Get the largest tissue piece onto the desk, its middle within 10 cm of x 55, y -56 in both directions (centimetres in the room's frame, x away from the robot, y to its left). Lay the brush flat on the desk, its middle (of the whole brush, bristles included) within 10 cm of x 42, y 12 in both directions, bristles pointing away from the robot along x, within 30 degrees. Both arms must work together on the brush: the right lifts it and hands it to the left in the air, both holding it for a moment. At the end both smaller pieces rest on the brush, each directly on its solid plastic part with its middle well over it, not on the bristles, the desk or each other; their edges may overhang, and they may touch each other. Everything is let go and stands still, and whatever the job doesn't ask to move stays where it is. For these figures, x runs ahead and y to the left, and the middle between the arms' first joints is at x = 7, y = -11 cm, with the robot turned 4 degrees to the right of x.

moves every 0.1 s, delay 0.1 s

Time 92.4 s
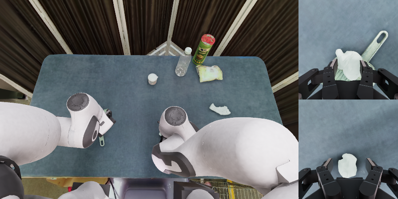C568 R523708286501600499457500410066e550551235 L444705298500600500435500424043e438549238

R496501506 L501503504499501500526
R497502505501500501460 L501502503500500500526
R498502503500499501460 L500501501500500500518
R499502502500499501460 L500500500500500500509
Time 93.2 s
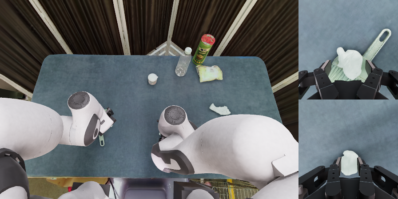C568 R521709288500600500457500410030e550551236 L445706299500600500434500425068e438549238

R501469500500500500470 L486436494500498500500
R496452500500499500470 L463441486501491501500
R491439499 L442450478501485501500
R471445498500497499490 L422464468501480501500
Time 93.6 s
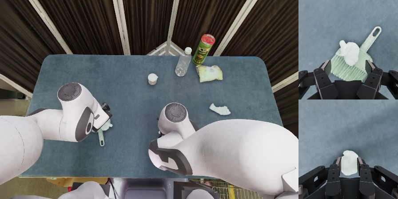C568 R520704289499600500456499410030e550550231 L441692300501600499437500423068e435546223

R453456497500496499490 L413474461500477501500
R432472496499495499490 L411479458500477501500
R418485496498495499490 L412481459500478501500
R411493498497496499490 L415481461500478501500
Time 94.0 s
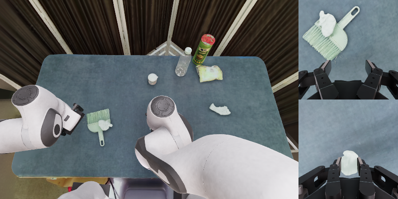C568 R506691291499600503461502408030e549547222 L414685293501600500456500410068e432545207

R409498501497496498490 L417482462500479500500
R409502504496496498490 L429484468499482500500
R408503506496496498490 L439485473499485500500
R408503507496497498490 L463489482498491501500
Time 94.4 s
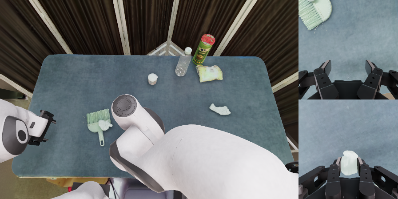C568 R475689292498600503467502406030e542551231 L387680283501600502479502402068e432546201

R407503508497497498490 L482493488497496501500
R407502508497496497490 L495497492497499501500
R407502508497496497490 L499499493
R420506508498497497490 L499499493
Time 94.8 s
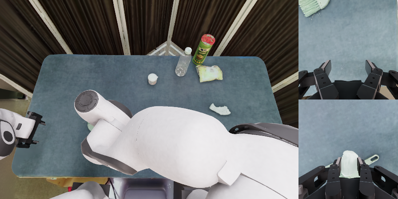C568 R451689293497600502471501404030e534558241 L383679282501600502483502402068e432546200

R432511508498498497490 L499499493
R456523507499499496490 L499499494
R473532506499500496490 L499498496
R487525504500500496490 L499498497
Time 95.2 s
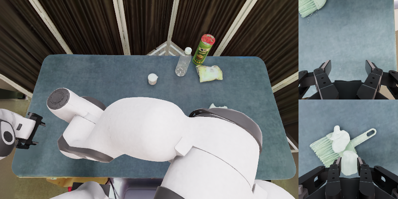C568 R431694294498600500474499403030e523568250 L382679280500600500482500402068e432546200

R494513503500500497490 L500498499
R495501502 L501498500
R495492502 L502498500
R496490501 L502499500
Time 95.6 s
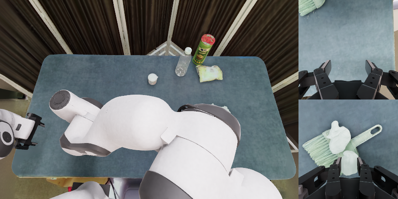C568 R431700295499600498474498403030e520572253 L382679280500600499483499401068e432546200

R497491499
R499493498
R502494498 L502501500
R503495499 L502501500
